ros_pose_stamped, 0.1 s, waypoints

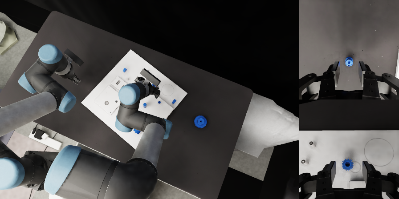R 586 -116 66, 49 -15 -86, -29 -96 0, 41. L 471 259 53, 0 0 -100, -30 -96 0, 30. Camera 269 -231 1130, 22 9 -97, 39 -92 0
right_pose: {position: {x: 0.5861, y: -0.1159, z: 0.0664}, orientation: {x: 0.953, y: -0.143, z: 0.263, w: 0.038}}
right_gripper: {position: 0.0410}
left_pose: {position: {x: 0.4709, y: 0.2591, z: 0.0527}, orientation: {x: -0.989, y: 0.149, z: 0.001, w: 0.000}}
left_gripper: {position: 0.0300}

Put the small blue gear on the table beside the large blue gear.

right_pose: {position: {x: 0.5801, y: -0.1119, z: 0.0564}, orientation: {x: 0.930, y: -0.139, z: 0.336, w: 0.051}}
right_gripper: {position: 0.0411}
left_pose: {position: {x: 0.4709, y: 0.2592, z: 0.0521}, orientation: {x: -0.989, y: 0.147, z: -0.001, w: 0.001}}
left_gripper: {position: 0.0301}
